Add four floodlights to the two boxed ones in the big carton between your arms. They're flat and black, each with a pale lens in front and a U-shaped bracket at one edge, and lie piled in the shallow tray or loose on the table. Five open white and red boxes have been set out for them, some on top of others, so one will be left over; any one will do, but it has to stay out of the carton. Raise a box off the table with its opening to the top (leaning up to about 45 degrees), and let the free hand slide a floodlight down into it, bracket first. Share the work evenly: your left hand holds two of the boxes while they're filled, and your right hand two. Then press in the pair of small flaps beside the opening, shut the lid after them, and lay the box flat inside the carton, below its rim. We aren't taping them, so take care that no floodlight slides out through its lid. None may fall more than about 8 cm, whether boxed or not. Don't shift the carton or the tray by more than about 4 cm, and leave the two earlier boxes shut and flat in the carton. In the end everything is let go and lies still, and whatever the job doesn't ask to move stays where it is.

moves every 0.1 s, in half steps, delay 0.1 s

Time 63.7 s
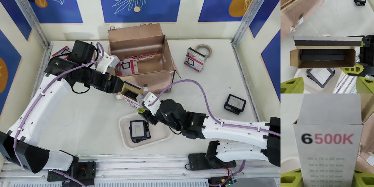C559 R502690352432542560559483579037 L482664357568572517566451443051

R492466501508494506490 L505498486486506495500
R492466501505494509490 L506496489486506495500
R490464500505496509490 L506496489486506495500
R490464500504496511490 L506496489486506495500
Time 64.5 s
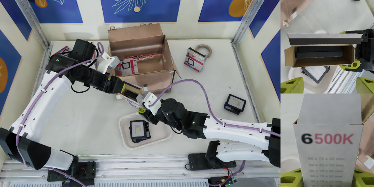C559 R502688352430541559556481580037 L483664356570571510563446444051

R494486501
R494492501
R497496500
R497496500
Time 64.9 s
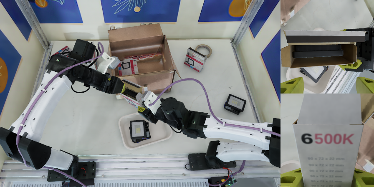C559 R501686352429539559557481580037 L483664355570571509563445445051

hold
hold
hold
hold
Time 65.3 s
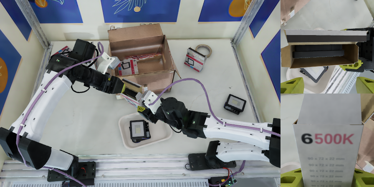C559 R501686352429538559557481580037 L483664355570571509563445445051

hold
L528500494504496501484
L558502484506492502484
L555502487507492501491
L560502478507492501500
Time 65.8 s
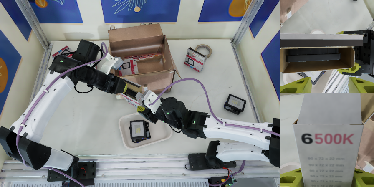C559 R501686352429538559557481580037 L488664354570571509563445444035

L559498480508492499500
L549510482510494497500
L539522485510498497500
L508528503510496497500
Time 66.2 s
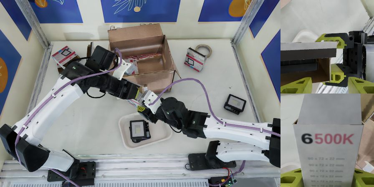C559 R501686352429538559557481580037 L497666349570571507562445444035

L493520515512496497500
L485516513508498499488
L480518510503500500488
L491518518504502498488
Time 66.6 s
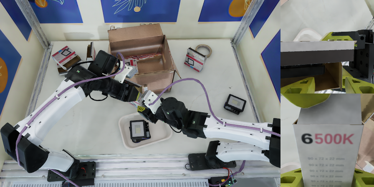C559 R501686352429538559557482580037 L497670350569571508563445445026

L502524527507502498493
L512530517506502499500
L519536508
L509536502
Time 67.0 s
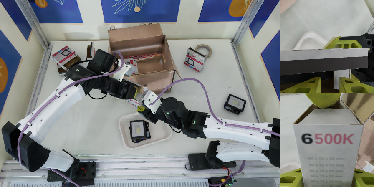C559 R501686352429538559557482580037 L496672353570571509563445445017

L499530504502502501500
L472490494498504503500
L452450480496508505500
L436454501500508503534
